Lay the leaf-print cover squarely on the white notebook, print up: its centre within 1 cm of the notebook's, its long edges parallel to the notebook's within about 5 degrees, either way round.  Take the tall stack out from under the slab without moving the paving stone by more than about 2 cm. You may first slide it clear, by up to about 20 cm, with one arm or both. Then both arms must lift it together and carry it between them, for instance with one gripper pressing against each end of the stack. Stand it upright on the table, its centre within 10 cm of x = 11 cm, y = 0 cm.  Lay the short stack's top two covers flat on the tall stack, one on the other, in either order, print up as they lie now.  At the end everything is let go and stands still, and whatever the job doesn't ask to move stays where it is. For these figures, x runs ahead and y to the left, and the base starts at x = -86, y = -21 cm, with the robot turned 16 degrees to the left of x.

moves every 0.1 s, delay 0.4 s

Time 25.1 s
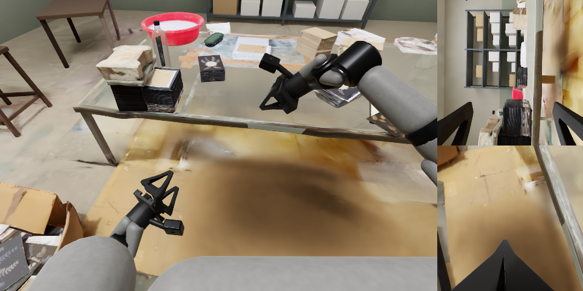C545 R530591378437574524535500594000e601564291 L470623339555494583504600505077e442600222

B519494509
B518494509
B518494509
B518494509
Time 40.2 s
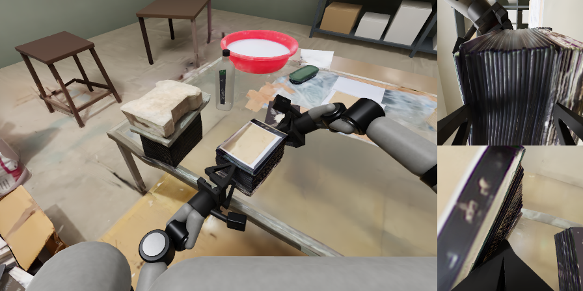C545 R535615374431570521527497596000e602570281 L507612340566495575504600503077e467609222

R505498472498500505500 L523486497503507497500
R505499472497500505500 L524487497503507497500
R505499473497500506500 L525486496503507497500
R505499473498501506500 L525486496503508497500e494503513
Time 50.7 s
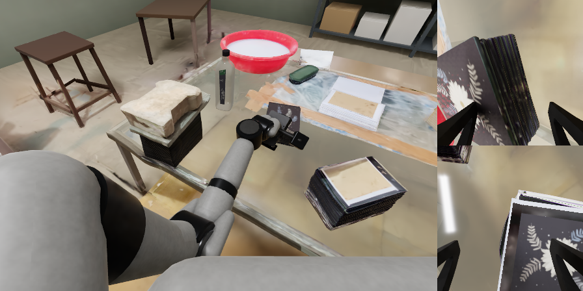C545 R642607297478584549592501540088e604496253 L547629391539578549451563439069e483594288

L497493497
L498492498
L499494498
L499498498
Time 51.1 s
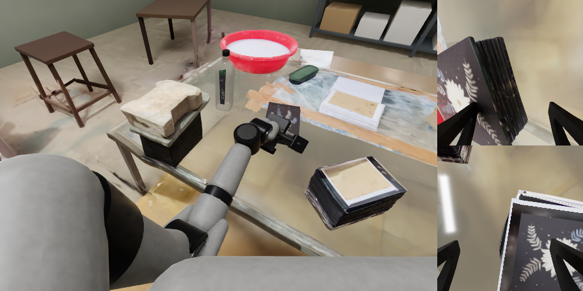C545 R642607297478584549592501540088e604496253 L545628388538579548451562439069e480596285

L498501499
L498502499
L498503499
L498503499
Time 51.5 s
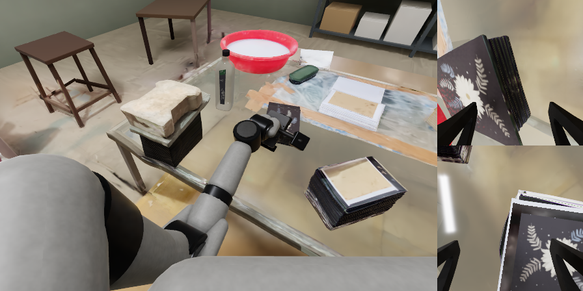C545 R642607297478584549592501540088e604496253 L545625387538579548451562438069e480597285

L498502499
L498502499
L499502499
L499503499
L500502500
L500502500
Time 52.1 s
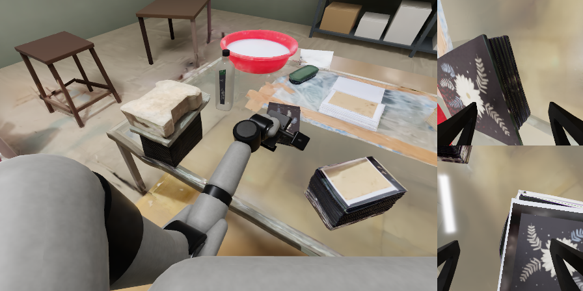C545 R642607297478584549592501540088e604496253 L545625387538579548451562438069e480597285

hold
L503501501509500493487
L506502501517500487487
L506506500521501484479
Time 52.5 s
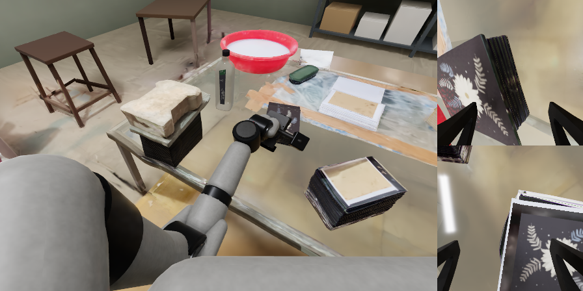C545 R642607297478584549592501540088e604496253 L545625387538579548451561438069e480597285

L505506502522501483487
L505502504522501484480
L503502504520500485488
L504501504519501486486
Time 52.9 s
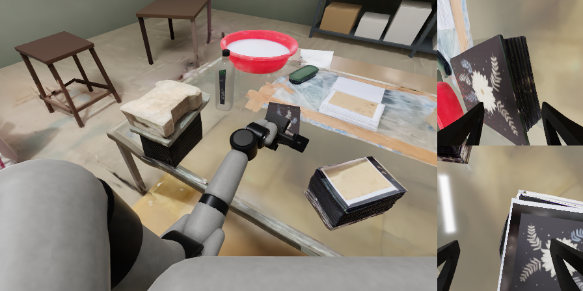C545 R642607297478584549592501540088e604496253 L547623388548564560461577449052e478600281

L504501503517501486494
L505500502514501489488
L505498501511501491492
L504495503508501495490
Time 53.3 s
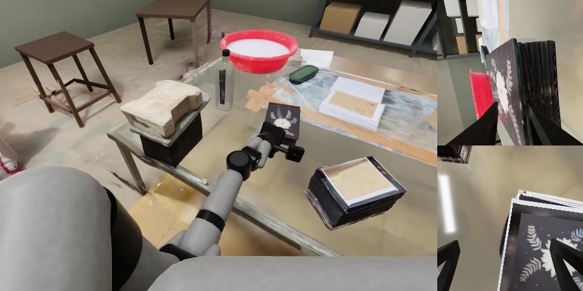C545 R642607297478584549592501540088e604496253 L548623390559531575481595476027e477602277

L503497502504501497495
L503498501502501499490
L502500500501501500494
L502501500
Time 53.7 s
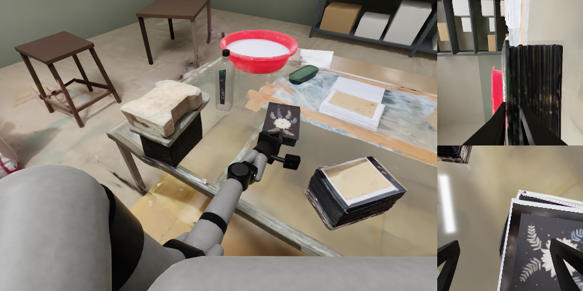C545 R642607297478584549592501540088e604496253 L549625390562510578495599491013e479601278

L502501500
L502502499
L501501499
L501502499
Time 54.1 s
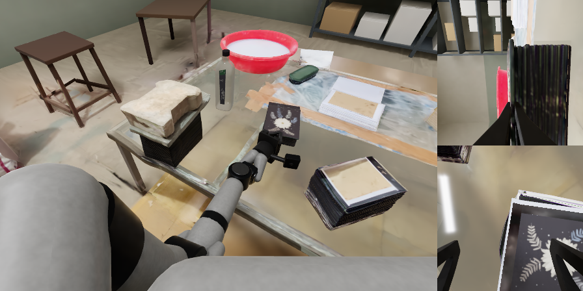C545 R642607297478584549592501540088e604496253 L549623390562505578497600495004e480600280

L500494498501500499497
L500486497503500498497
L499470498503501497497
L499463496501502498497
L499451495501504499497
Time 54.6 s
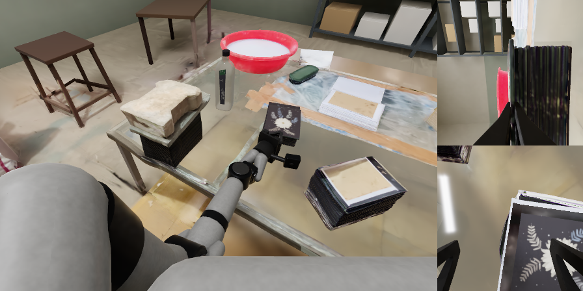C545 R642607297478584549592501540088e604496253 L549623390562505578497600496003e480600280

L500445493501505499497
L502454478501512499497
L505465463501517499497e471503494
L507490452500521500497e466503493
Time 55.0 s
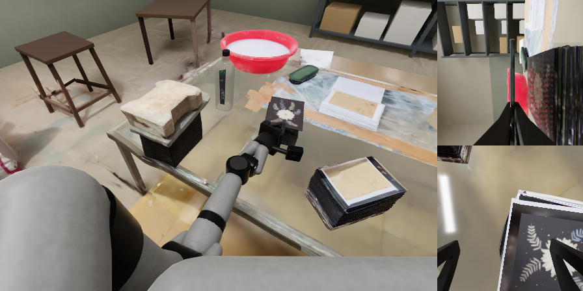C545 R642607297478584549592501540088e604496253 L549611390564502577499600498003e477602277

L508504447500522501497
L507506447500522501497
L509504445500523500497
L509504445501523500497
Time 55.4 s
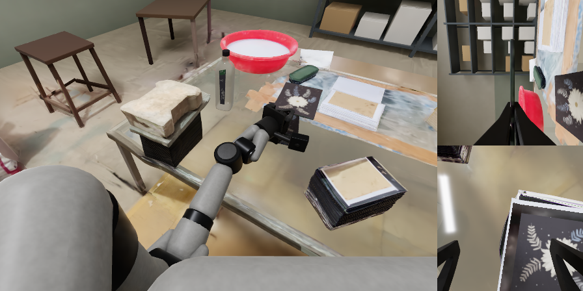C545 R642607297478584549592501540088e604496253 L551594379577500564501600499003e470603275

L508503446501523500497
L508501446501523499497
L508501447500523499497
L507501453500520499497
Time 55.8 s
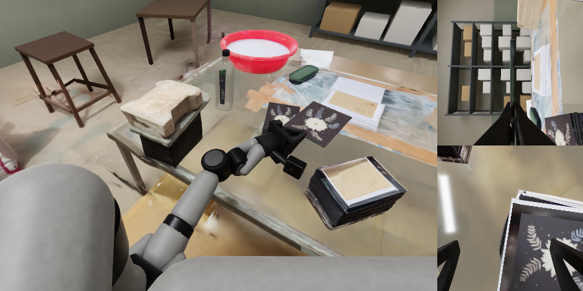C545 R642607297478584549592501540088e604496253 L554596360592501539500600498003e461603272

L506503459500517499497
L504501471500512499497e493494507
L503500480499508499497e494495507
L499499492500504499497
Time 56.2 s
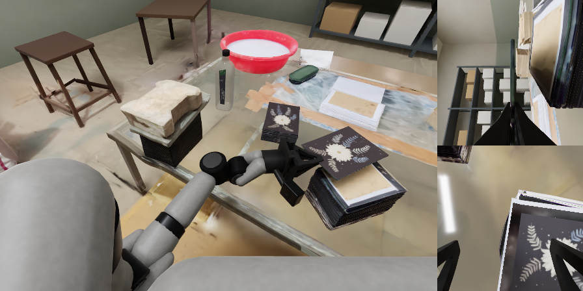C545 R642607297478584549592501540088e604496253 L559598336600501504499600500003e455600274

L499499498
hold
hold
L500498499
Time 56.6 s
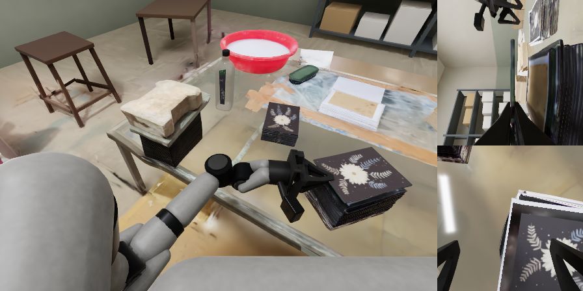C545 R642607297478584549592501540088e604496253 L560598325599501488499600500003e453598276

L500498499
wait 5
L499507501
L499513502
L500518501500499502497
L501516502500499502497
L501513501500500502497
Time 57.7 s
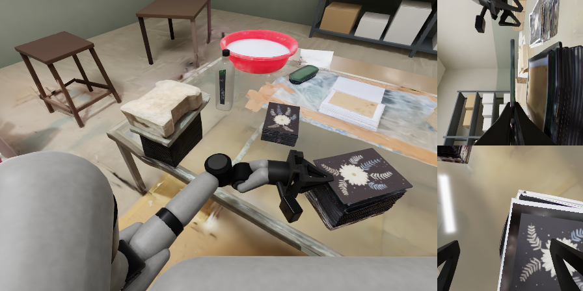C545 R642607297478584549592501540088e604496253 L560598324599500487500600499003e453598277

L501513501500500502497
L501509501501500502508
L501507501
L501504501500500500514
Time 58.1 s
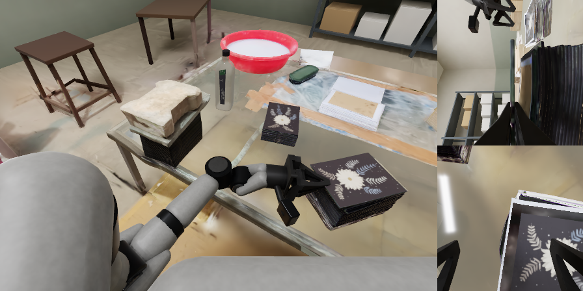C545 R642607297478584549592501540088e604496253 L560604324599502487498600500003e454598276

L500505501500499500507
L500504501500499500512
L501504501500500500507
L497503500500500500513
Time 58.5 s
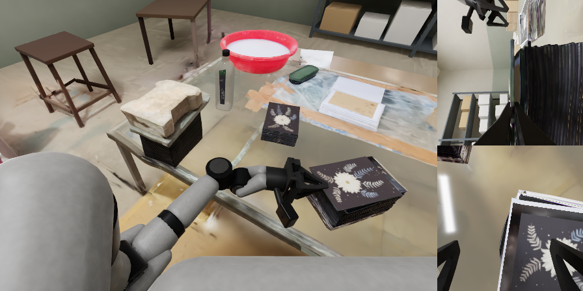C545 R642607297478584549592501540088e604496253 L560606324599504487496600501005e454598276

L494503499500500500509
L488503498500499500513
L483503496500500500509
L482503495499500501513
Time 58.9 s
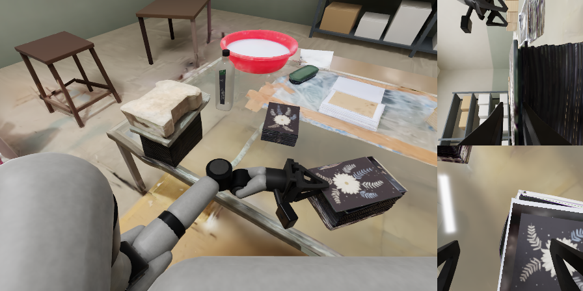C545 R642607297478584549592501540088e604496253 L560607324599504487496600500020e454599276

L483502496500500503509
L490502497500500503505
L495504500
L499503501
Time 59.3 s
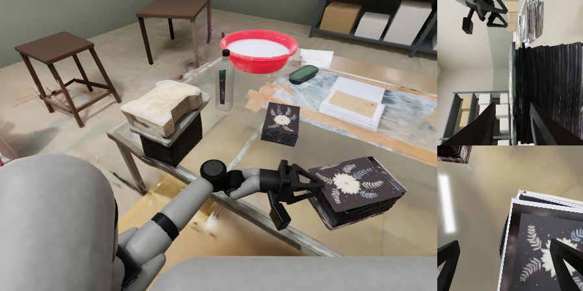C545 R642607297478584549592501540088e604496253 L556607324599504487496600501033e452599275

L500503501
L500503501
L500503501
L500502501
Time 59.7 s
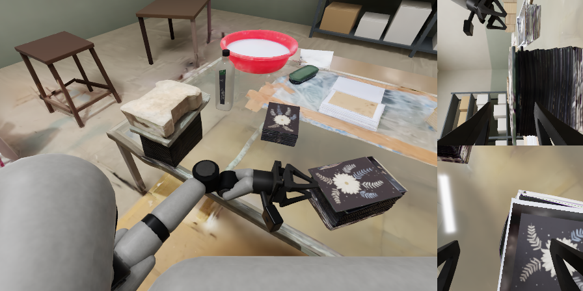C545 R642607297478584549592501540088e604496253 L552607322599505487495600500041e448598274

hold
hold
hold
L498494504500497501500
L495486509499495503500
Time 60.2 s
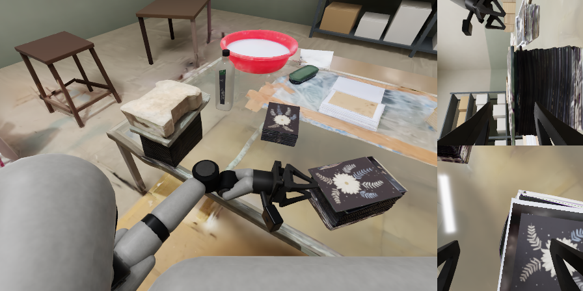C545 R642607297478584549592501540088e604496253 L552607322599506487494600500041e447597273

L491480519497490506500
L487479528496486510500
L485491543496482513510
L484508555495479515510
L484519561494477516512
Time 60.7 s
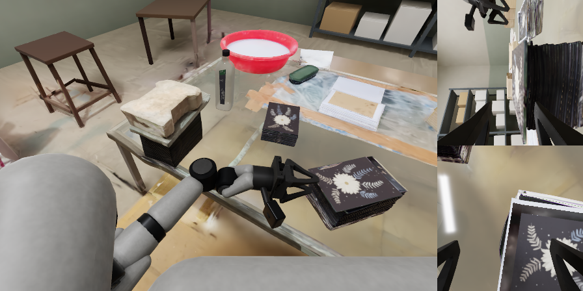C545 R642607297478584549592501540088e604496253 L551603325599508492492600498041e445596273

L485517560493477516507
L489515557494478514508
L495513550495480512505
L500516541496483511505
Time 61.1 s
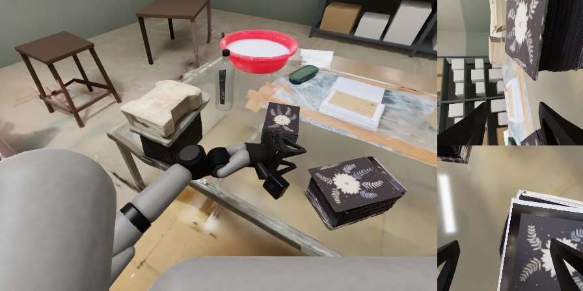C545 R642607297478584549592501540088e604496253 L546601343595526517476596487051e440593275

L504516534496485510500
L508517530496485510500
L509517530496485510500
L511516527496486509505
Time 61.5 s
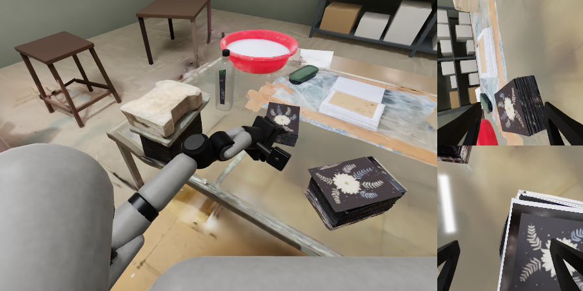C545 R642607297478584549592501540088e604496253 L541607365578547541463588470060e444592279

L510515527496486509505
L509510520497489507500e522495515
L508506513499493505500
L504503507500497502500
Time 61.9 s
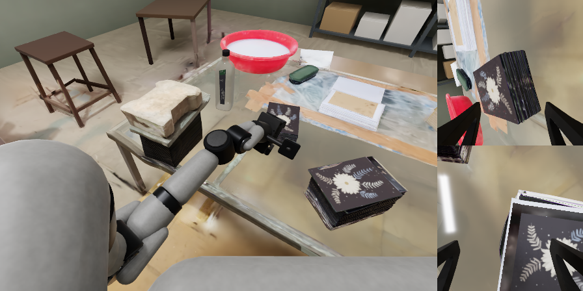C545 R642607297478584549592501540088e604496253 L542615378560560553459580456063e453593284

L502503503
L501503501
L502502500
L502501500
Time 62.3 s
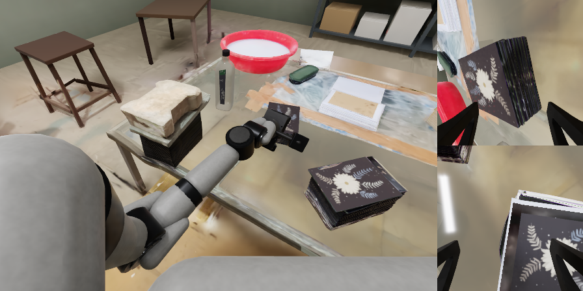C545 R642607297478584549592501540088e604496253 L545618385547567558458574448066e461591289

hold
hold
hold
L502506509495500504500
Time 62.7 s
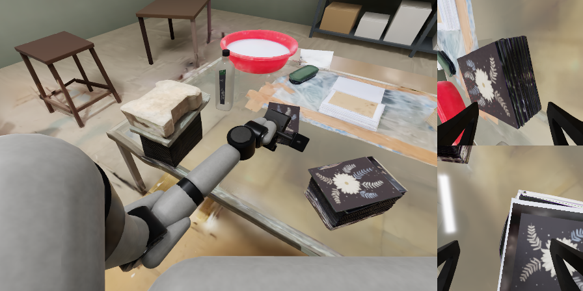C545 R642607297478584549592501540088e604496253 L545619385547567558458574447066e461591289

L503510518491500508500
L506509524491501508500
L510507525493501506500
L510512519496501503500
L509514515
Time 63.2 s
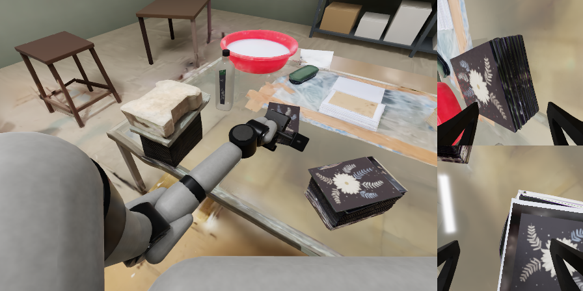C545 R642607297478584549592501540088e604496253 L545622387543572555456569443066e464589291

L506513508
L503511503
L502510499
L499511496
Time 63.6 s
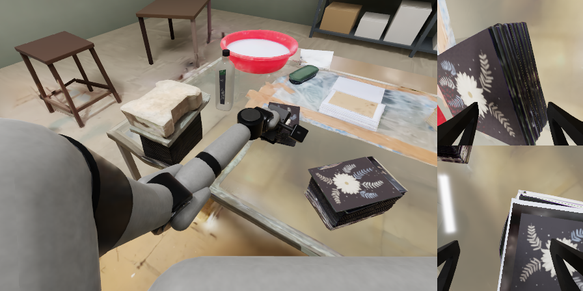C545 R642607297478584549592501540088e604496253 L547627396538580548451561438066e473581300

L497511493
L496509491
L494511486
L492511484
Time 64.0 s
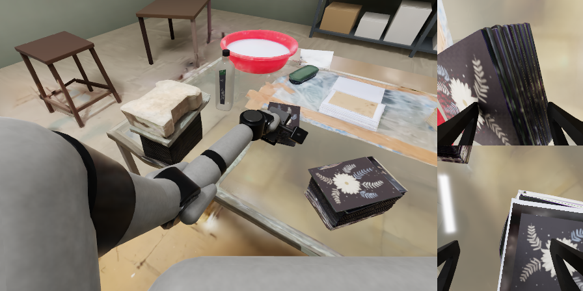C545 R642607297478584549592501540088e604496253 L548629398538579548451562438066e476580301

L491511483
L491511483
L491510483
L491510482
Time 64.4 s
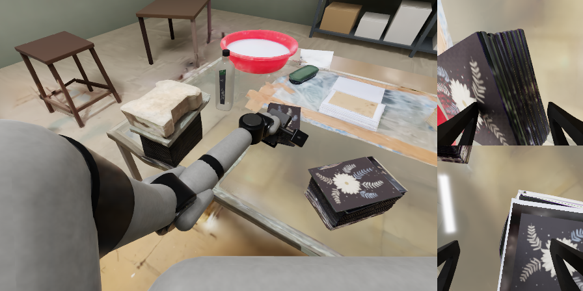C545 R642607297478584549592501540088e604496253 L548629396539578549450563440067e474582300

L492507486
L494503490
L495498494
L497494496
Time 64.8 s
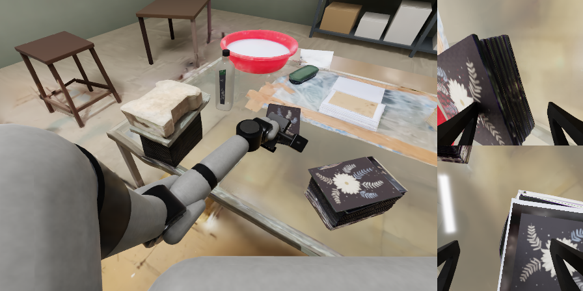C545 R642607297478584549592501540088e604496253 L546630390539578550450563440067e469586296

L498493497
L498495498
L498499498
L498502498
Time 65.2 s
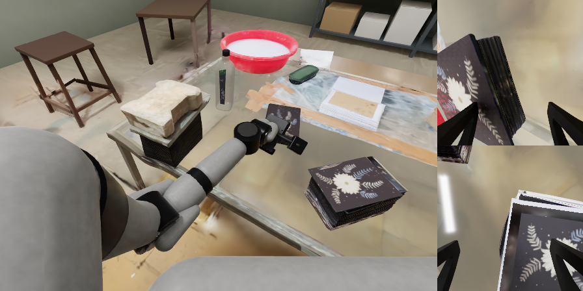C545 R642607297478584549592501540088e604496253 L545628387538579549450562439067e466587294

L498503498
L499503498
L499502498
L499502498
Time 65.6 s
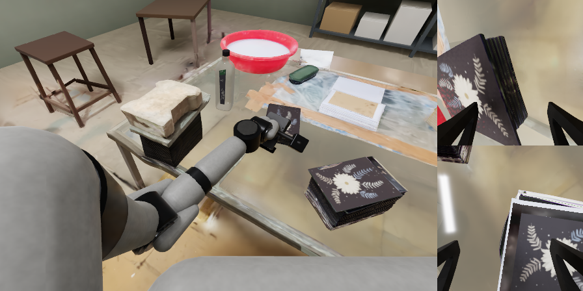C545 R642607297478584549592501540088e604496253 L545626387538579548450562439067e466587294

L499502499
L500502500
hold
hold
hold
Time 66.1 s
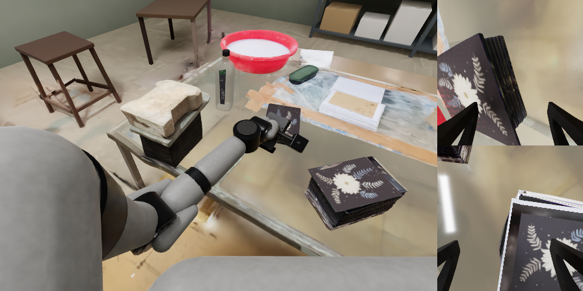C545 R642607297478584549592501540088e604496253 L544626386538579548450561439067e465588293

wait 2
L504501500508500493489
L507501500517501486489
L506505501521501483480
L503508502521500483486
L503503504521500483480
L502500506521500483488
L504499505519500485487
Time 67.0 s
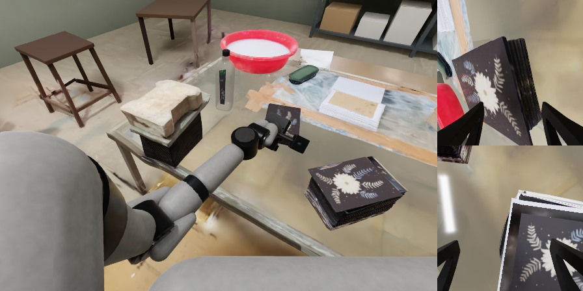C545 R642607297478584549592501540088e604496253 L547623388546568557458574447056e464590291

L507498503517501486494
L506498501514501488488
L503500501511500490492
L502500500507500494490
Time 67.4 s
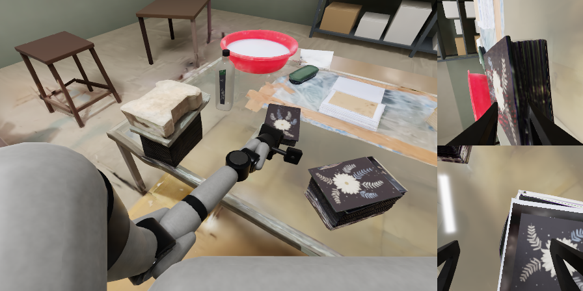C545 R642607297478584549592501540088e604496253 L548624389559531574480595476027e466595285

L502500499503501497495
L502499499502501498490
L501500500501500499494
hold
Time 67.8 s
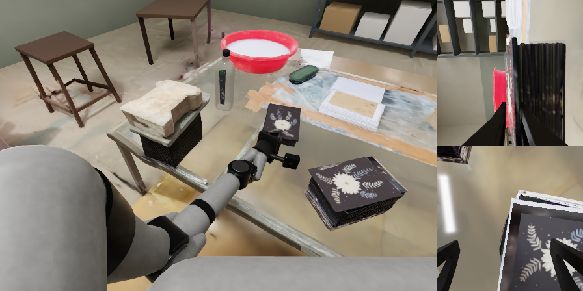C545 R642607297478584549592501540088e604496253 L549624390562509578494600493013e471595286

hold
hold
hold
hold
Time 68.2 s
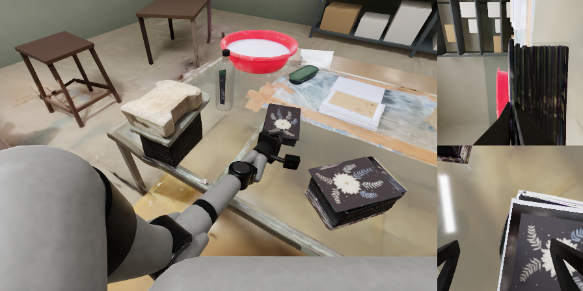C545 R642607297478584549592501540088e604496253 L549624390563506578497600495003e472595286

L500493498501501499497
L499486497503501498497e500509490
L499472497503501498497e494511487
L498465497501501499497
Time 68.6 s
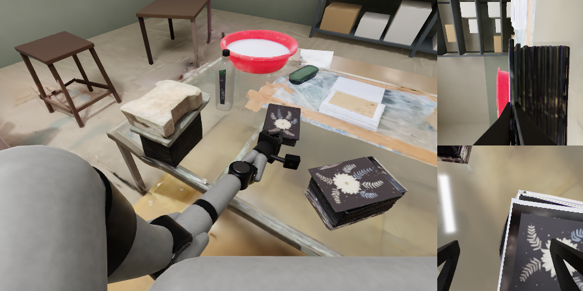C545 R642607297478584549592501540088e604496253 L549624390563505578497600496003e472596286

L501451495501504499497
L498444496501505499497
L500452481501511500497
L503461466502517500497
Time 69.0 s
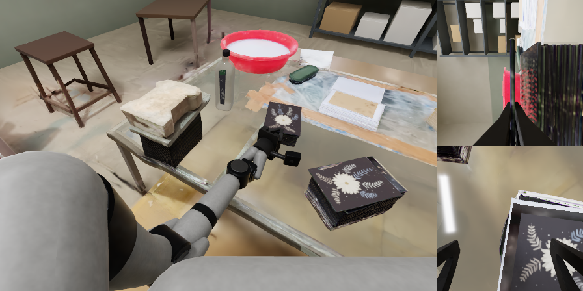C545 R642607297478584549592501540088e604496253 L549616389563502577499600498003e471598283

L504485453501521501497
L503502447500522502497
L504509443499523502497
L504508444500523501497
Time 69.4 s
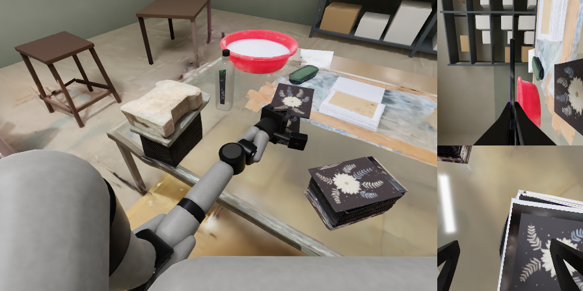C545 R642607297478584549592501540088e604496253 L549595384572500570501600499003e463598281

L504506444500523500497
L504503444500523500497
L504502444501524500497
L503503445501524499497
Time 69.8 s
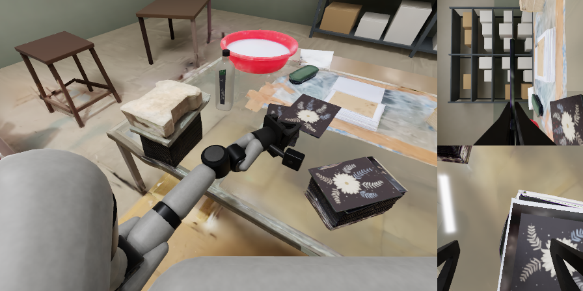C545 R642607297478584549592501540088e604496253 L551595363590501544500600499003e452597278

L503503452500520499497
L502504458500517500497
L501503470500513500497
L500502481500509500497
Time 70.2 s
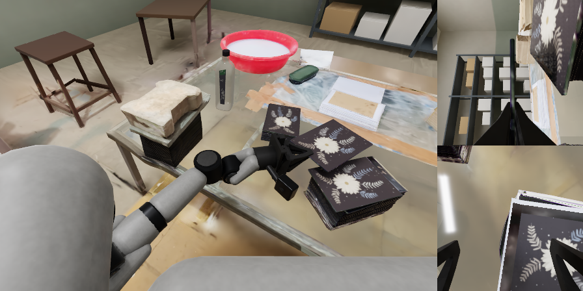C545 R642607297478584549592501540088e604496253 L554596340599501512500600499003e445594278

L500502492500504500497
L500500496
hold
hold
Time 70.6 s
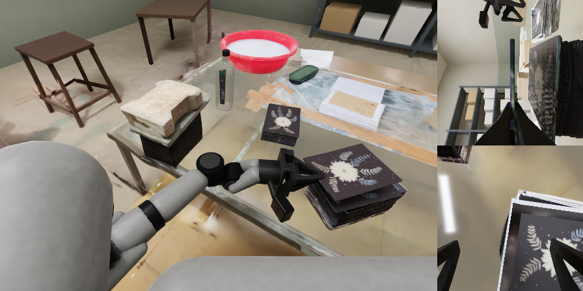C545 R642607297478584549592501540088e604496253 L555597324599500490500600499003e444592279

L500506499
L500513500500502500497
L500517500500501502497
L501513500
L501510500500500501497e506509495
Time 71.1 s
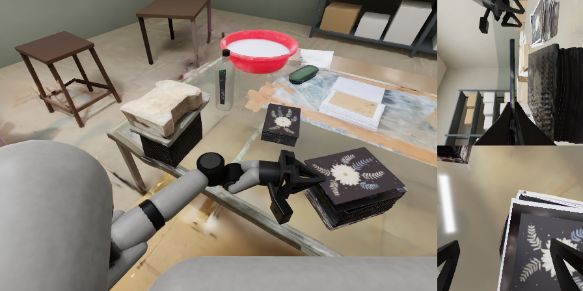C545 R642607297478584549592501540088e604496253 L555597323599500488500600500003e444591279

L501510500500500502497e507509495
L501509500500500502508
L501507499
L501504500500500500514
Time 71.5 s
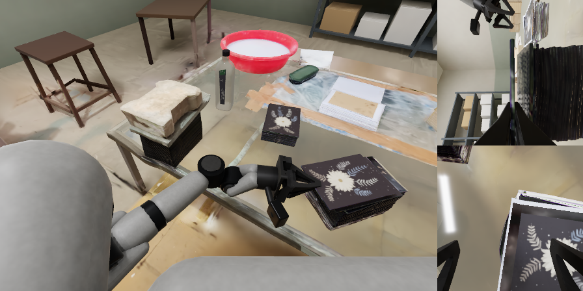C545 R642607297478584549592501540088e604496253 L554603323599502486498600500003e445592279

L500505500500500500507
L500504500499500499512e505508495
L500502501499500499508e506508495
L498502499500500500513
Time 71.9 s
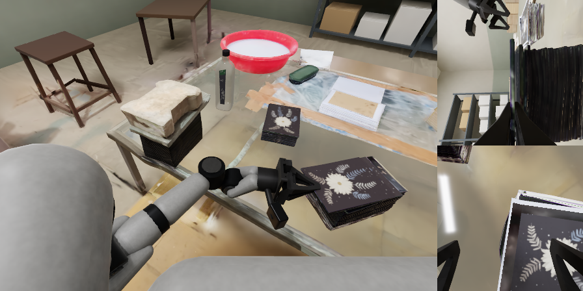C545 R642607297478584549592501540088e604496253 L555605323599504486496600501005e446594278

L495503497500500501508
L488503497500500501513
L483503496500500501509
L481501496500500501513
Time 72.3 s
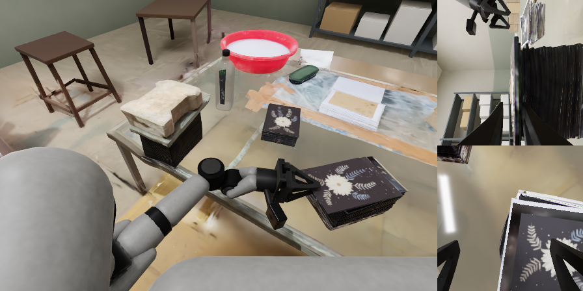C545 R642607297478584549592501540088e604496253 L554606323599503486497600500020e447595277

L482499495500500502509e487501490
L489500496482494504515e481497487
L496503497464488506511
L498509494452486505514
